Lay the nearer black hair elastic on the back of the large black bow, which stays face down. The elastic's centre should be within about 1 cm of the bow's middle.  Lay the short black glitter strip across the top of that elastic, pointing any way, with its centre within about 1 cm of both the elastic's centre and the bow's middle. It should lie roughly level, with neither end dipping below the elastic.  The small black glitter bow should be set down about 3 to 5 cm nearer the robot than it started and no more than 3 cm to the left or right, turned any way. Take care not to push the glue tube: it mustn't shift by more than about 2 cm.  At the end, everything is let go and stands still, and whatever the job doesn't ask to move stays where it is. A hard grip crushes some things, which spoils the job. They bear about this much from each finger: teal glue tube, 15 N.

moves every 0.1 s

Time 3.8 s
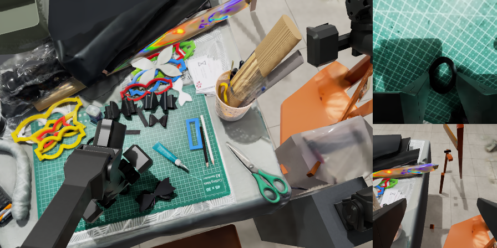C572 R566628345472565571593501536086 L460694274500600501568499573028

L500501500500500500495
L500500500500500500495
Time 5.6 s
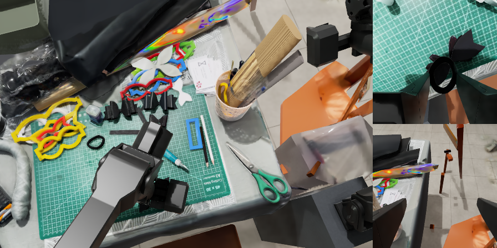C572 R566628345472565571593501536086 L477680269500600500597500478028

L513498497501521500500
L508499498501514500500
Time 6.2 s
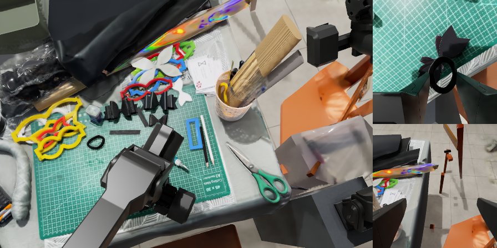C572 R566628345472565571593501536086 L480680268500600499592500462028

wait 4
L501508501
L501515503501500499500
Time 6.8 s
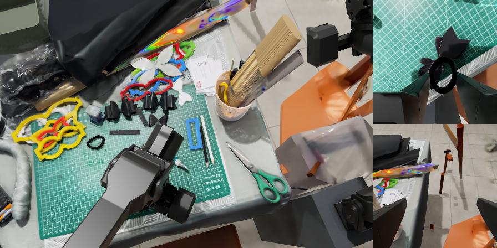C572 R566628345472565571593501536086 L480681268500600500592500462028

L501517503
L500515502
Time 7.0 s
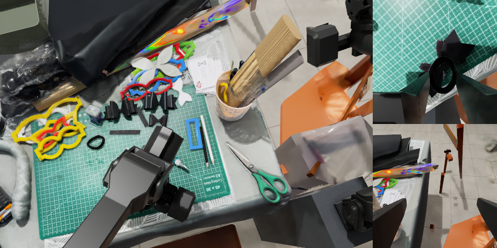C572 R566628345472565571593501536086 L480685269501600501593500462028

L500510501
L500507500
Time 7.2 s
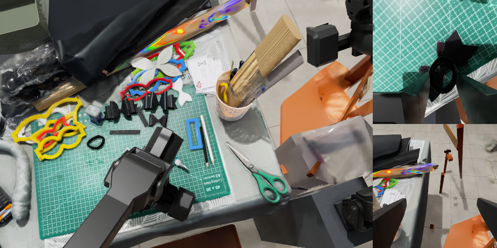C572 R566628345472565571593501536086 L480686269501600501592500462028

L500504500500500499516
L500502499500500499516
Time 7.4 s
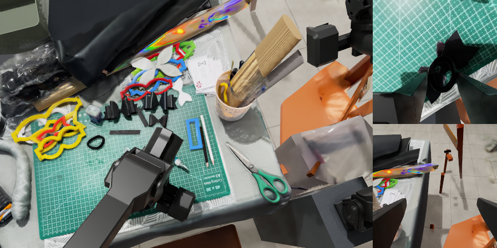C572 R566628345472565571593501536086 L480687269501600501593499462040

L500501500500500500510
hold
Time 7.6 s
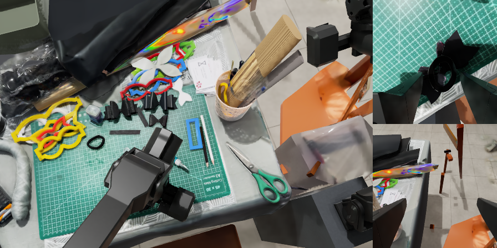C572 R566628345472565571593501536086 L480687269502600501592499462044

hold
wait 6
L500488501
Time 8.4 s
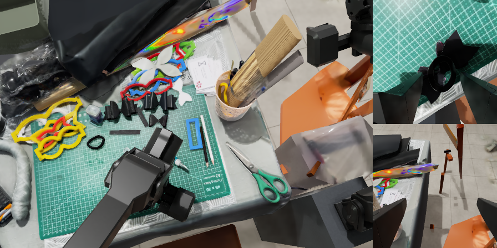C572 R566628345472565571593501536086 L481687269502600501592499462044

L500477502
L500478524500495500500
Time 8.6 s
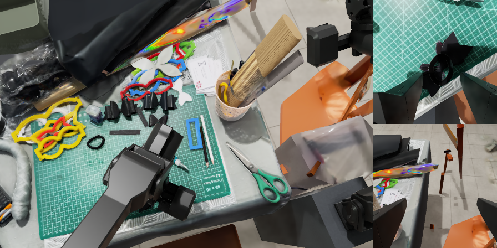C572 R566628345472565571593501536086 L481682271501600500593499463044

L500483545500490499500
L500490558500487499507
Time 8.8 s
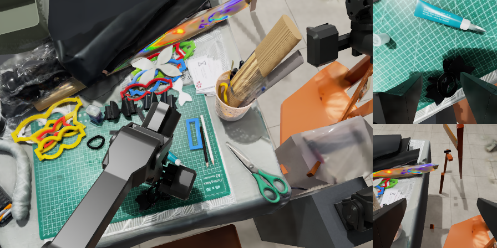C572 R566628345472565571593501536086 L481679281502600501595499470046

L500494559499487500507
L500496561500487500509
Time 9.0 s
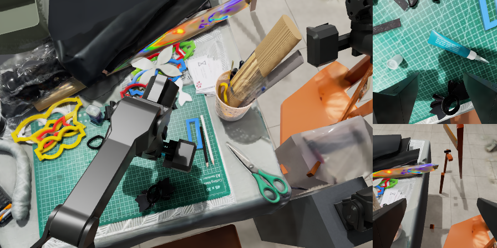C572 R566628345472565571593501536086 L481679293501600500598499478052

L499496561500487500500
L500496554500489500506
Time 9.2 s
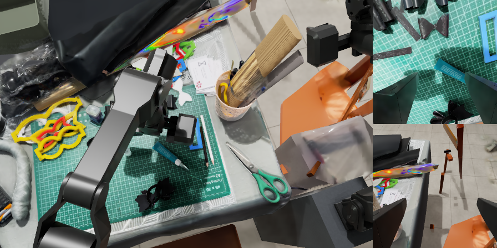C572 R566628345472565571593501536086 L481679303501600501599499485055

L500497546500490500500
L500498532500493500500
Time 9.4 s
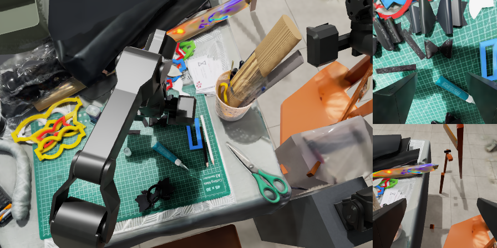C572 R566628345472565571593501536086 L481678313501600500600499493057

L500499521500495499500
L500500510
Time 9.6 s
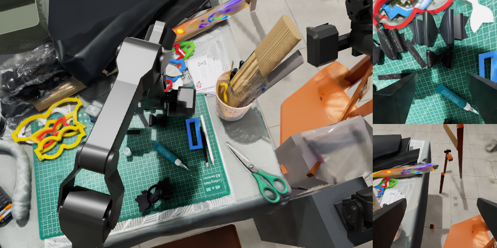C572 R566628345472565571593501536086 L481678317501600500600499496057

L500500503
hold
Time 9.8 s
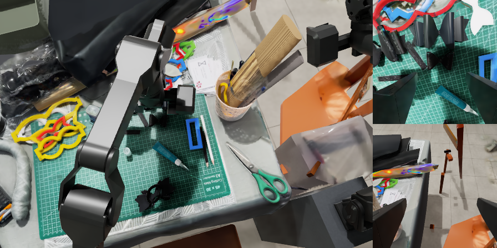C572 R566628345472565571593501536086 L481678317501600500600499496057

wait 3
L501507499501502501500
L501515500502504501500
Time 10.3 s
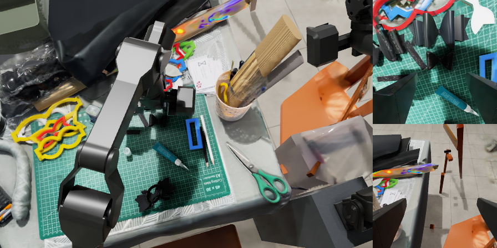C572 R566628345472565571593501536086 L481679317501600500600499496057

L502525499501504500500
L502529500501503500500
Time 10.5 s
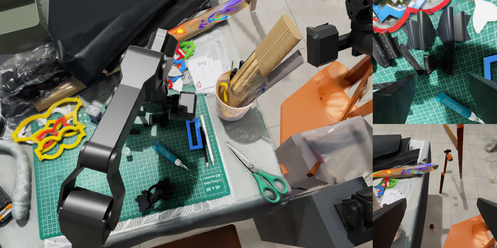C572 R566628345472565571593501536086 L482685317501600501600499492057

L501524500
L500519500
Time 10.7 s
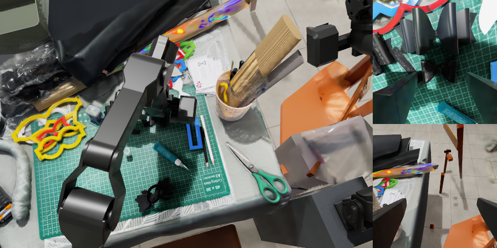C572 R566628345472565571593501536086 L482690317501600502600499492057

L500512500
L500509500
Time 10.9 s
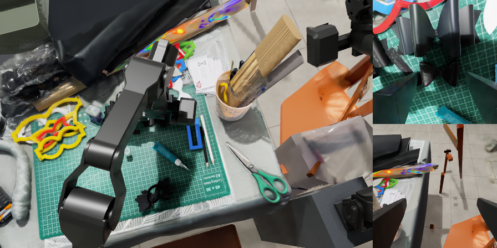C572 R566628345472565571593501536086 L482692316501600502600499492057

L500504501500500500495
L500503500499500500495
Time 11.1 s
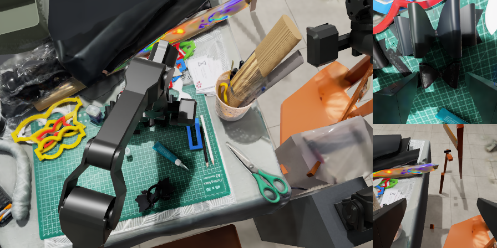C572 R566628345472565571593501536086 L482693317501600502600499492053

L500501500500500500492
L500500500500500500492
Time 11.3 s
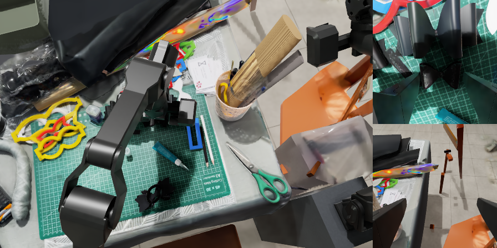C572 R566628345472565571593501536086 L482693316501600502600499492047

L499500500500500500492
L500500500500500500492
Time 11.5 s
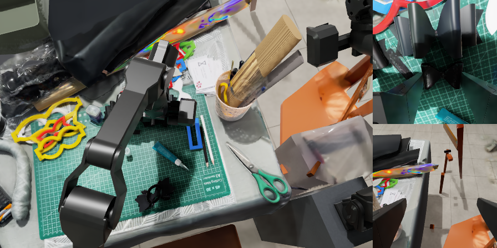C572 R566628345472565571593501536086 L482693317501600502600499492043

L500501500500500500495
L500500500500500500492
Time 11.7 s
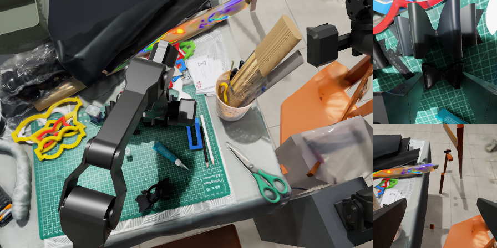C572 R566628345472565571593501536086 L482693317501600502600499492042

L500500500500500500495
L500500500500500500495
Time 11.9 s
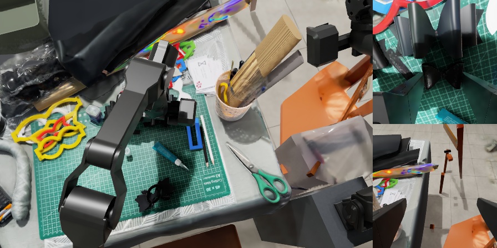C572 R566628345472565571593501536086 L482693317501600502600499492041

L500499500500500500506
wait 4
L500490500
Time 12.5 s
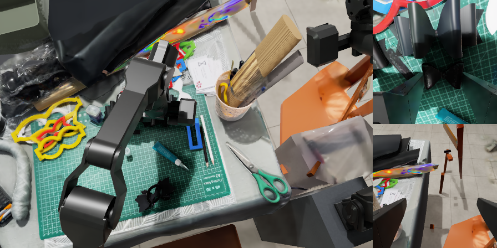C572 R566628345472565571593501536086 L482692317501600502600499492041

L500480499
L504477492501511500500
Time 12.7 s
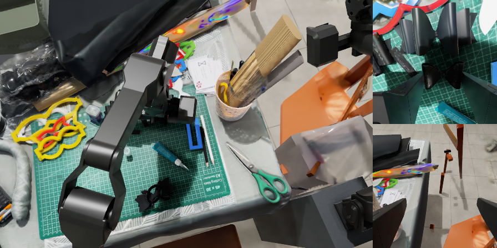C572 R566628345472565571593501536086 L482688316501600502600499490041

L508479484501521501500
L510489481500526501500
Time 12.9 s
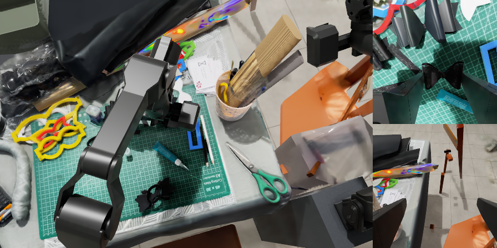C572 R566628345472565571593501536086 L484684313502600502596499474041

L510497481500526501500
L506502486500520501500
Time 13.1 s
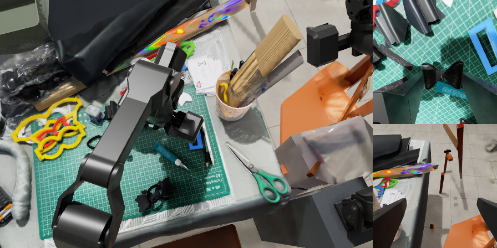C572 R566628345472565571593501536086 L486684309502600501591499458041

L505501491500514501500
L503500496500506500500
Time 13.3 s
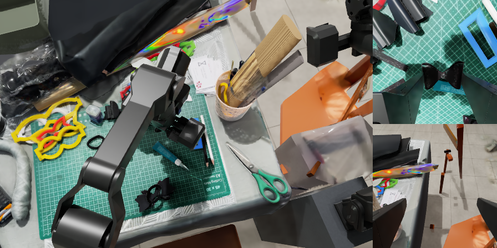C572 R566628345472565571593501536086 L487684308502600501587499451041

hold
hold
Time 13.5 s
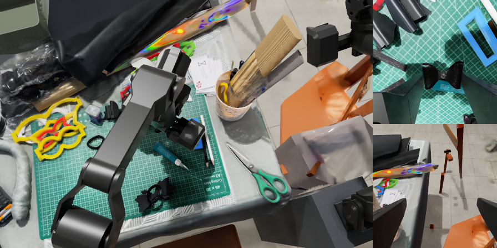C572 R566628345472565571593501536086 L487684308502600501587499450041

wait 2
L499509499
L499518501
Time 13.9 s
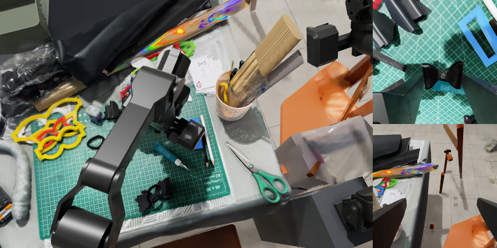C572 R566628345472565571593501536086 L486686307502600501587499450041

L499522500
L500518501
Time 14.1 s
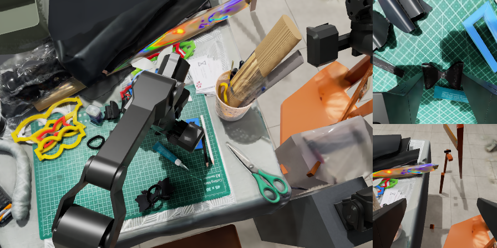C572 R566628345472565571593501536086 L486690308502600501587499450041

L500512500
L500509500
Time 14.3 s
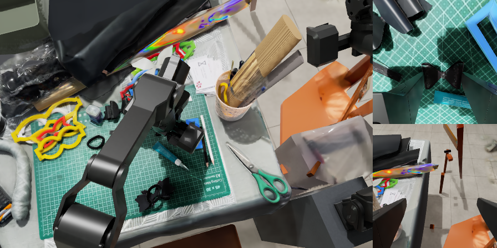C572 R566628345472565571593501536086 L486692308502600501587499450041

L500504499500500501515
L500501500500500501515
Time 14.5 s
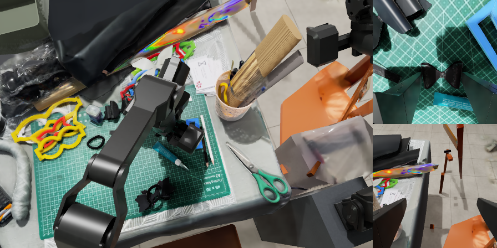C572 R566628345472565571593501536086 L486693307502600501587499450052

L500501500500500500509
hold
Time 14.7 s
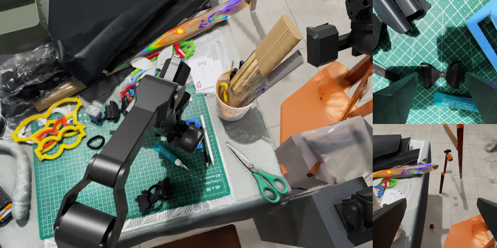C572 R566628345472565571593501536086 L486693307502600501587499450056

hold
hold
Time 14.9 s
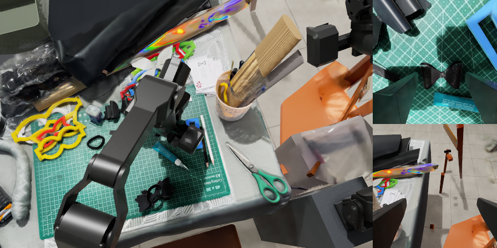C572 R566628345472565571593501536086 L486693307502600501587499450056

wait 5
L500488500
L500476499
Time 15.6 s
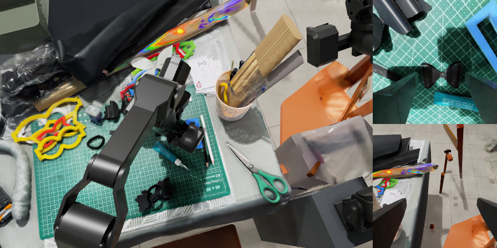C572 R566628345472565571593501536086 L486691308502600501587499450056

L495467503500491500495
L490466507500483499495
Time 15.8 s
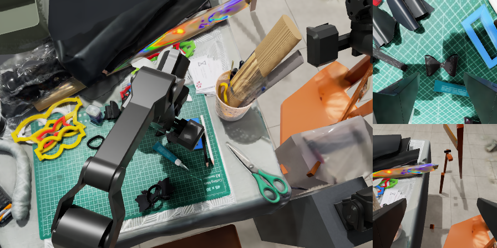C572 R566628345472565571593501536086 L485684308501600501590499456051

L484476513501469499492
L481488514500461498494
